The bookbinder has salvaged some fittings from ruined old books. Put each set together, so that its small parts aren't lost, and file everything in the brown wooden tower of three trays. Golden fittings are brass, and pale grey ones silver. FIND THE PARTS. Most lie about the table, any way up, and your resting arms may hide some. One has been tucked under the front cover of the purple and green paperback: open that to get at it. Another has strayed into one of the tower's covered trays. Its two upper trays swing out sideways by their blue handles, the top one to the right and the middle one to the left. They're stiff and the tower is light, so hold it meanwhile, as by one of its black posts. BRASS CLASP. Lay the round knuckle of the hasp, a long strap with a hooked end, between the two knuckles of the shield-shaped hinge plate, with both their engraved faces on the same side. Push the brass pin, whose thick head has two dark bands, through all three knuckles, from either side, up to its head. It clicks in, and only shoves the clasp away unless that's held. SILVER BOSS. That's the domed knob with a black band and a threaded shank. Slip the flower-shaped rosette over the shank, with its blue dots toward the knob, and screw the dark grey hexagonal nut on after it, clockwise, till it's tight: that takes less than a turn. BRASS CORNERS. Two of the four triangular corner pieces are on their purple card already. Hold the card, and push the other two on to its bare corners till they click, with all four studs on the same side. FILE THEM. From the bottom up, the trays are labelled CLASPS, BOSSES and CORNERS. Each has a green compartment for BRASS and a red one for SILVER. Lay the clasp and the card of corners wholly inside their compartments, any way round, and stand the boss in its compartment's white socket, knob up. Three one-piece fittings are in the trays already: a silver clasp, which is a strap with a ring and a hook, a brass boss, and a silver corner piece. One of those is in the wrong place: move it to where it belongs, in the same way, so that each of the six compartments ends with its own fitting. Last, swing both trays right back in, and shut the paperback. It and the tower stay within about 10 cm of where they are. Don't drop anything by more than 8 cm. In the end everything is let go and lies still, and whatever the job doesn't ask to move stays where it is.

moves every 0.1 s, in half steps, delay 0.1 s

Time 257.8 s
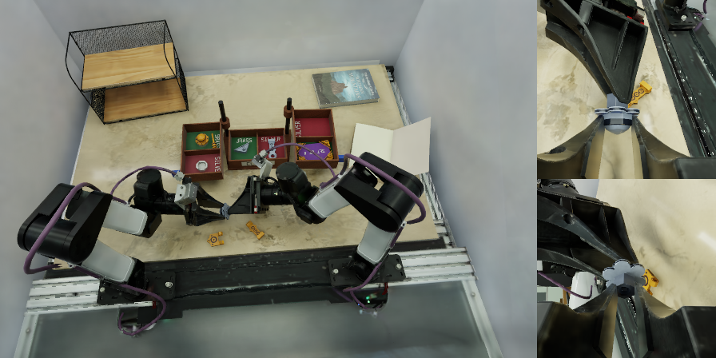C562 R469707339406533511534590528020 L471707333599512504505493400028

R499502508438520497490 L499498508
R499502508438520497490 L499498508
R501502508440522498490 L499500508
R501502508440520496490 L499500508
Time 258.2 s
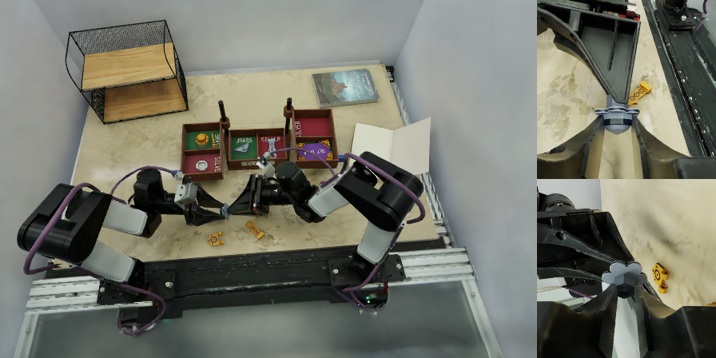C562 R469708339407536510536593499020 L471707333599512504505493400028

R501504508440520496490 L499500508
R499502508440520496490 L499500508
R502502506440520496490 L499500508
R502502506438520496490 L500500506
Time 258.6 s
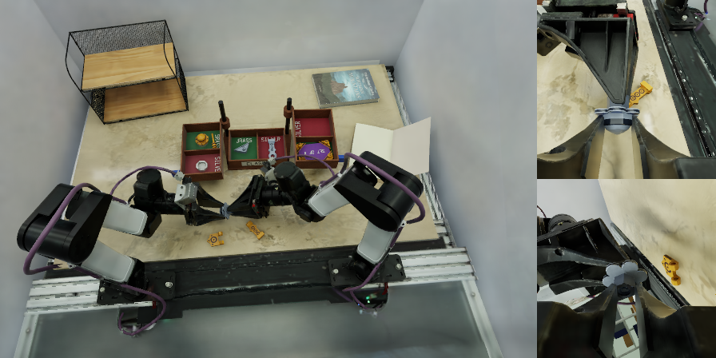C562 R469709340409540509536588471020 L471707334599512504505493400028

R502502504438518497490 L500500506
R502502504438518497490 L500498506
R502500504456512499490 L500498504
R502500502470506500490
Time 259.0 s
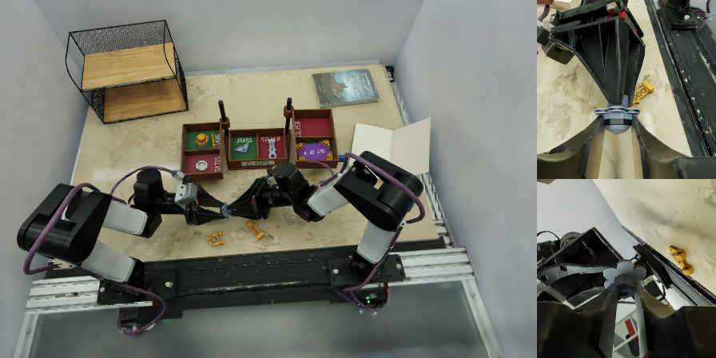C562 R469710340410543507533577445020 L471707334599512505506494400028

R502498502484502499490
R502498502490500499490
R502498500494498500490
hold
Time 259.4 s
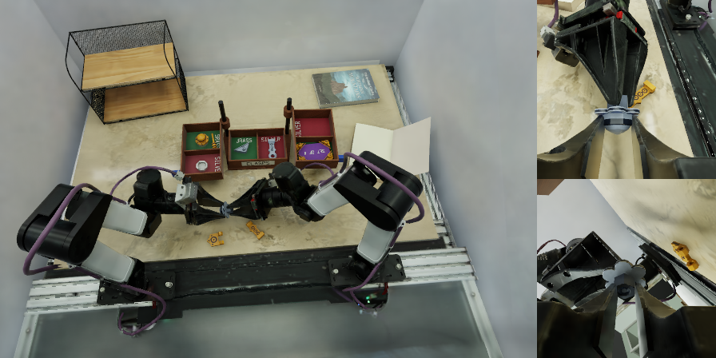C562 R470711340410544506532574440020 L471707334599513506506494400028

hold
hold
hold
hold
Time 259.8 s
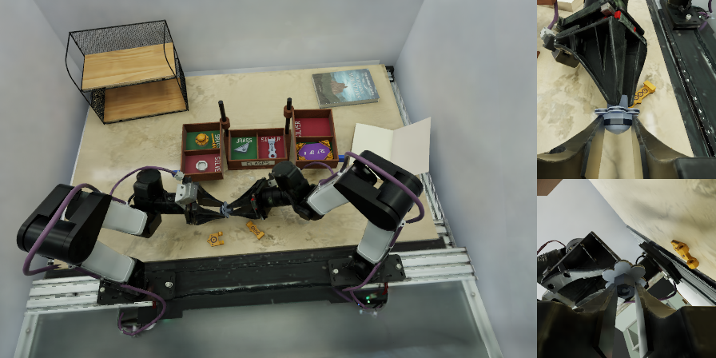C562 R470711340410544505533573440020 L471707334599512506506494400028

hold
hold
R502500500500500500517
R502500500500500500517
R502500500500500500516
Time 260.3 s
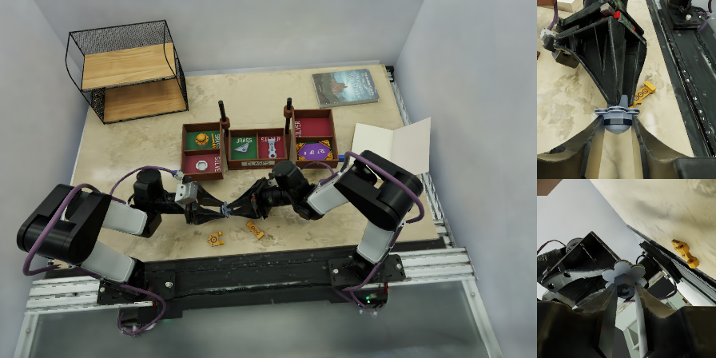C562 R470710339410544503533572439034 L472706335599512506506497400028

R502500506 L499508492494500502490
R502502506 L499510490492500501490
R502500506 L499510490492500501490
R502502506 L499510490492500501490
R501500508516498499500 L499510490494500502490
R503498508530494500500 L499510490494500502490
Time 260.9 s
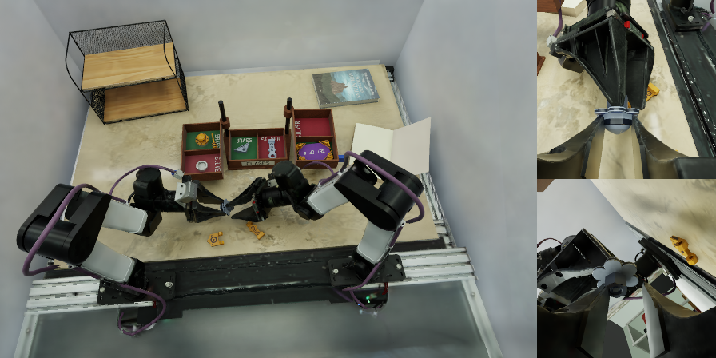C562 R470710339410544503533572440036 L472706335599512506506497400028

R501498508544490501500 L499510492494500502490
R501496508552488504500 L497508492494500502490
R499494508556486504500 L496506496
R499494508558486504500 L496506496
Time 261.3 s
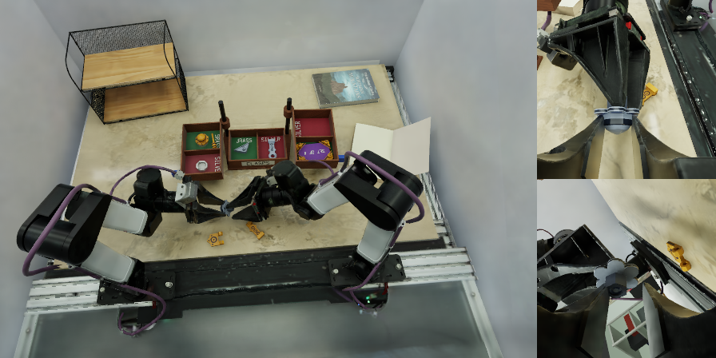C562 R469710339410543504537582456036 L472706335599512505506496400028

R499492508560486504500 L498506496
R499490510562486506500 L498504498
R499490510562486506500
R499488510564486507500
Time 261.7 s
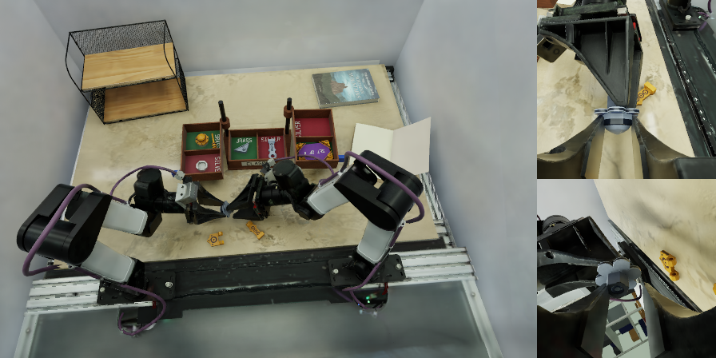C562 R469710339409541506539590479036 L472707334599512505506495400028

R499490510562486506500
R499488508562486506500
R500488506562486506500
R500488506562486506500
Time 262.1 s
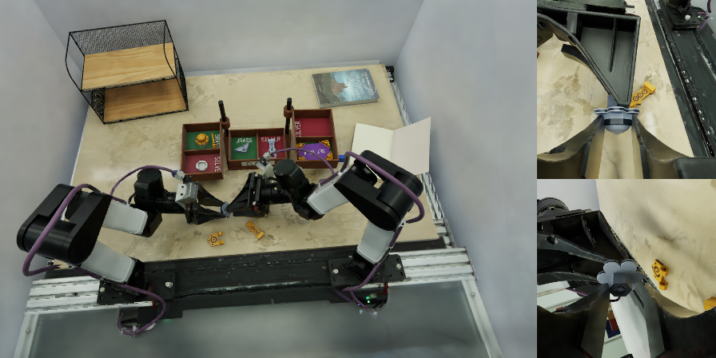C562 R469709339408538508538592505036 L472707334599512505506494400028

R500488504564486509500
R500488502564484509500
R500488500548488507464
R500490500534494506464
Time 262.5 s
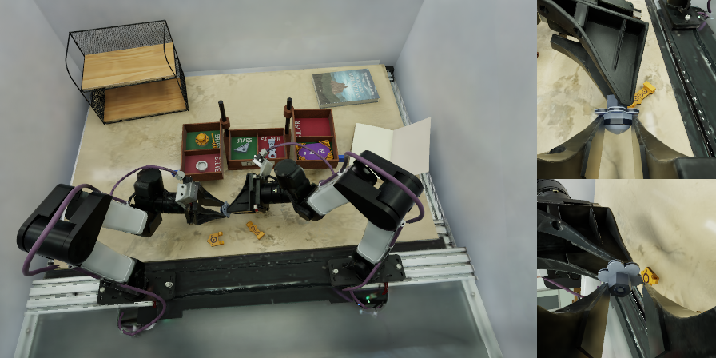C562 R469707339406533509535589530024 L472707334599513505506494400028

R500492500520496503477
R502496500514500503480
R502496500510500503480
R502496500510502503480
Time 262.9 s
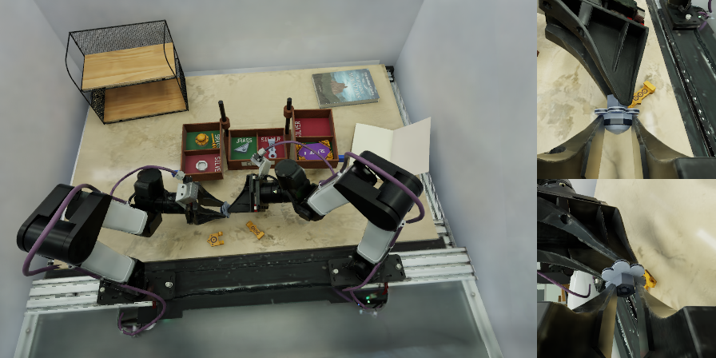C562 R468707339406532509533587536021 L472707334599513505506494400028

R502496500508502503490
R502496500
R500496500
R500496502
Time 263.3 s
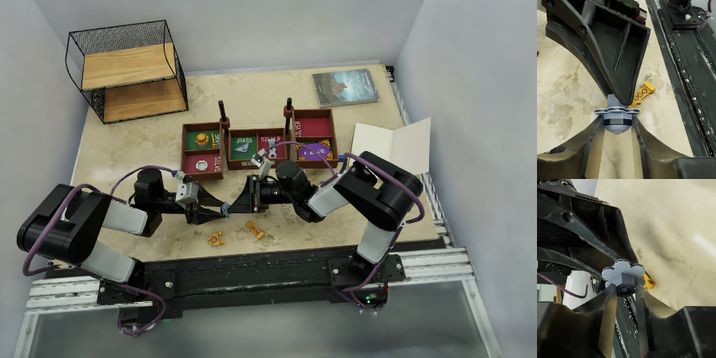C562 R469707339406531511533586539021 L472707334599513505506494400028

hold
R500498502484506499490
R498500502470510500490
R498500502456514499490
R498502502446516498490
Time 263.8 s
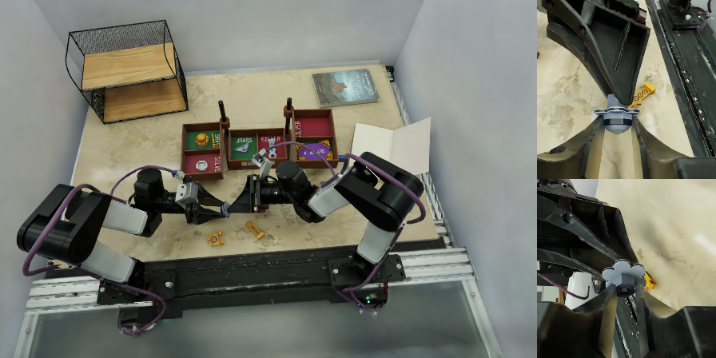C562 R469707339406532511534588533021 L472707334599512505506495400028

R498502502440518498490
R498504502438518497490
R498504502450514496490
R498502504464510497490
